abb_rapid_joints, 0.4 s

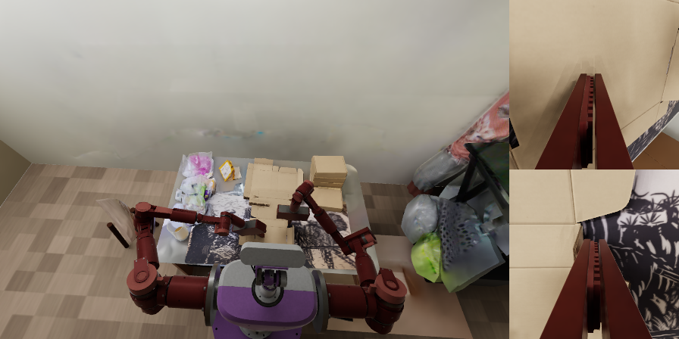R joints 152 -79 -133 -89 49 123 54, 414 -149 46, 0 -2 -100, -4 -100 2, 0. L joints 14 62 14 -114 -66 38 -86, 337 1 19, -3 -62 -78, -5 -78 62, 0. Camera -81 49 1286, 56 1 -83, 5 -100 2
T_ROB_R: MoveAbsJ [152.5,-78.8,-132.6,-89.4,49.1,123.5,53.6], vmax, fine, tool0;
T_ROB_R: g_MoveTo 0.0;
T_ROB_L: MoveAbsJ [13.6,62.0,13.7,-113.8,-66.5,38.4,-86.4], vmax, fine, tool0;
T_ROB_L: g_MoveTo 0.0;

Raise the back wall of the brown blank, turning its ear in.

T_ROB_R: MoveAbsJ [154.1,-78.5,-132.4,-84.8,49.3,120.4,50.6], vmax, fine, tool0;
T_ROB_L: MoveAbsJ [13.1,62.4,14.0,-113.6,-67.3,39.2,-86.3], vmax, fine, tool0;
